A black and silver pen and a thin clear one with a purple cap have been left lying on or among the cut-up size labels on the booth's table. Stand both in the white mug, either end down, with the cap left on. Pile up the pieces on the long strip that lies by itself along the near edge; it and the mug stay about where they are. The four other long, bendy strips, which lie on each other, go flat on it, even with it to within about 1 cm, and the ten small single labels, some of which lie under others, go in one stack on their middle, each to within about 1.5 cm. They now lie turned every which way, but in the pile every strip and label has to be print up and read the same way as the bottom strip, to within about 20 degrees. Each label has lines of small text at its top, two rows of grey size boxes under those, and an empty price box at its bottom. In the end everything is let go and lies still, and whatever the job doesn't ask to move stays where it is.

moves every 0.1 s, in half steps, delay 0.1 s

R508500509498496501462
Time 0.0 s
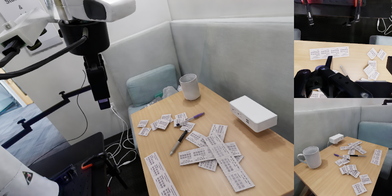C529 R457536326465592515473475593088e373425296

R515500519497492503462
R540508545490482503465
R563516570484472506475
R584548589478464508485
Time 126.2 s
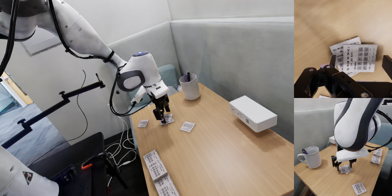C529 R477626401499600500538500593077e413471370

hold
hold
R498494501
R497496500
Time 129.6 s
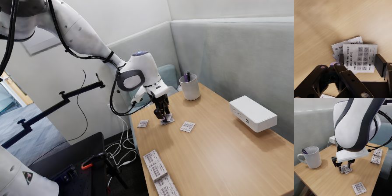C529 R477623400500600499533501594054e412468368

R481422414502424499490
R478440391502406499490
R473460379503396497490
R469476378504390499490
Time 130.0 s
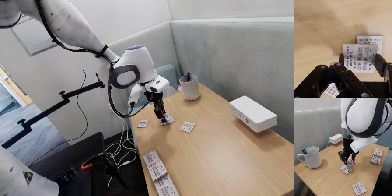C529 R474615386499600498493502600054e414458360

R471484379504386499490
R473484379503386497490
R476484383505384496490
R477484384505384496490
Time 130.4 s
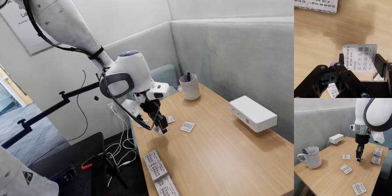C529 R470615368498600499440500580054e421452348

R477486384505384496490
R479486383503386495490
R479486383503386495490
R478486386503388495490
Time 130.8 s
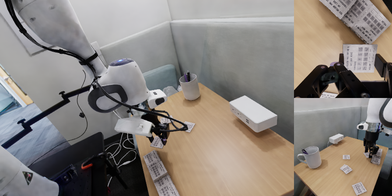C529 R466614352498600499409499541054e427448336

R479488390505390496490
R484490402505402496490
R489494414505414496490
R495504440503436495490
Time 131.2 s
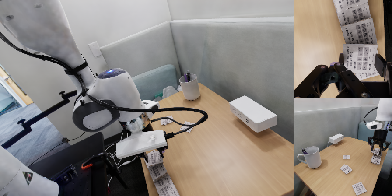C529 R462614334498600500401498484054e431446324

R499516462503452495490
R504524483502470493490
R509530492501482494490
R512530495501490494490
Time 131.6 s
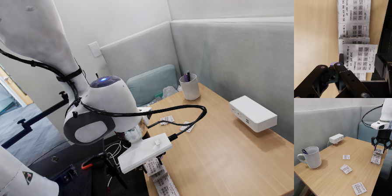C529 R460615330498600500405498467054e433447319

R515526496501494494490
R519520495501496494490
R522516495501496494490
R523512497501496494490
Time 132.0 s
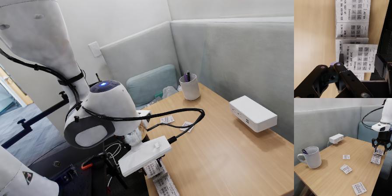C529 R459617330498600501406498466054e435449320

R523510497501496494490
R522510495499496496490
R518510493
R512510493
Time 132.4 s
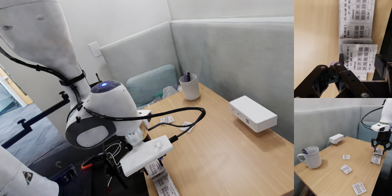C529 R461618330499600501407500465054e436450320

R507506496
hold
hold
hold
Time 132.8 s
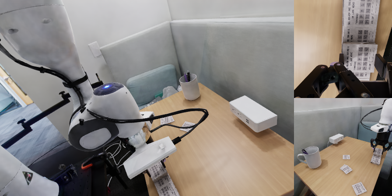C529 R462619329500600501407500464054e437451321

R498496501
hold
hold
R499496498
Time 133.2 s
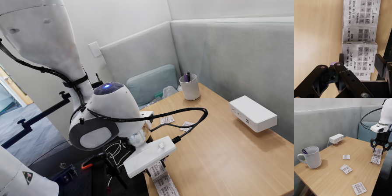C529 R462619329500600500407500464054e437451321

R499496498
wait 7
R496498498
R496498498
hold
hold
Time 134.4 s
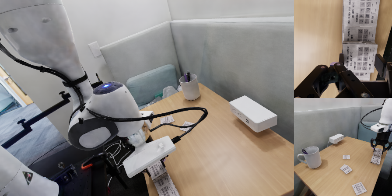C529 R462619329500600500407500464054e437450321

hold
hold
R500500500500500500524
R500498500500500500524
R503490513500502500524
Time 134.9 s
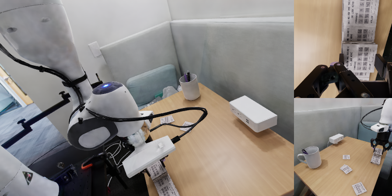C529 R462619329500600500407500464062e436450321

R506480529500506500515
R512478568500512500505
R517478605501518502500
R523486642501524502500
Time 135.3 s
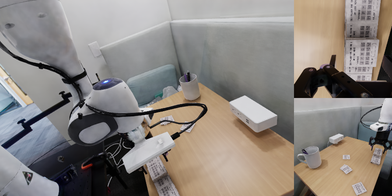C529 R463616334501600500405501467077e433448324

R526494660501526502500
R528502666501528502500
R531508664498530501500
R534514658498530501500
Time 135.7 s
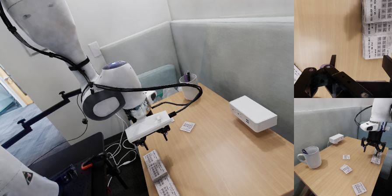C529 R466613355501600501403501477077e428447333

R538520653497532503500
R541538650497532503500
R541554648496530501500
R538574634496528501500
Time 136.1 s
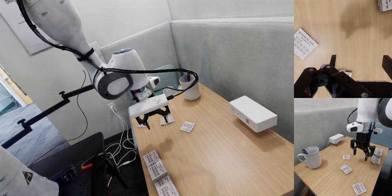C529 R470612381500600502400500492077e424451345

R535588621496526501500
R530590587496520501500
R526586557496514501500
R520572530494510499500
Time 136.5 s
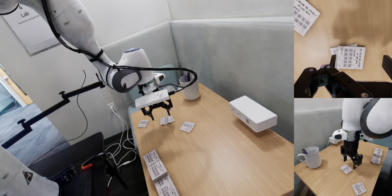C529 R473619396500600502400500501077e424459354

R514556514497508500500
R509540508497506500500
R505530506
R504526505
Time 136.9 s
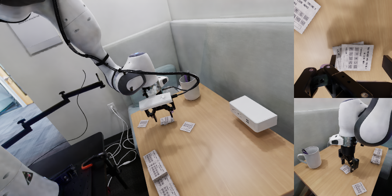C529 R474623397500600501400500502077e426464357

R504524505
R503524503
R503524503
R500518503
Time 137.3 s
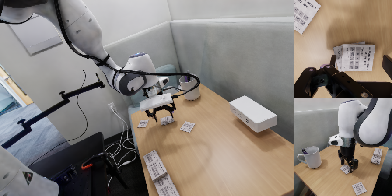C529 R475625397500600501400500504077e426465357

R500510503
hold
hold
R500496500
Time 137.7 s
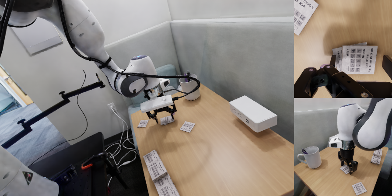C529 R475627397500600500400500504077e426467358

R500496497
R500496497
R499496498
R499496498
R499496498
R499496498
R499496498
R499496498
R499496498
R499496498
R499496498
R497498497
R497498497
R497500497
hold
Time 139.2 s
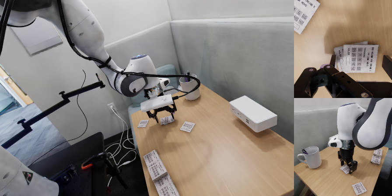C529 R475627398500600500400500504077e426467358

hold
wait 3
R500500500500500500461
R500500500500500500461
R500500500500500500464
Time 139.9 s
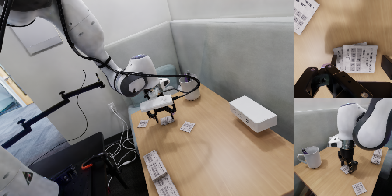C529 R475627397500600500400500504064e426467358

R500500500500500500474
R497502500500500500484
R497502500500500500485
R498502501500500500485
